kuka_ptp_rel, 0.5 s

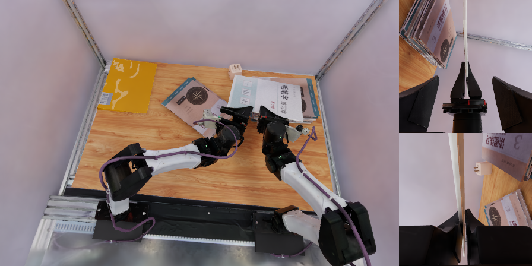R joints 22 73 35 21 31 96, 396 -213 213, 95 -19 -25, -25 -1 -97, 5. L joints -60 110 73 20 -38 -104, 353 -140 223, 91 -34 -24, 24 -2 97, 79. Camera -42 17 921, 41 1 -91, 7 -100 2

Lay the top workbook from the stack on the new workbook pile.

R: PTP_REL {A1 0.04, A2 0.12, A3 -0.07, A4 0.06, A5 0.08, A6 0.09}
R: GRIP(0.0)
L: PTP_REL {A1 2.98, A2 5.55, A3 6.24, A4 0.00, A5 3.10, A6 0.81}
L: GRIP(34.9)
